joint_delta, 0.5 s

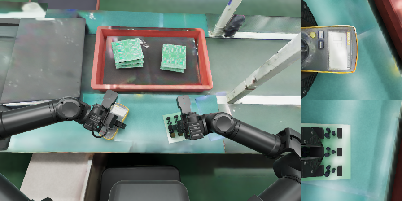R joints -60 -64 74 -127 -142 35 -75, 340 -182 23, 17 4 -98, 20 -98 0, 22. L joints 81 124 68 -120 143 42 57, 362 147 21, 13 -6 -99, -42 -91 0, 86. Camera 165 7 869, 35 -5 -94, 0 -100 5

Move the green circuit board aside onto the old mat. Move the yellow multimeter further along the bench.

R478466485488457521494478 L468467506485534526518459
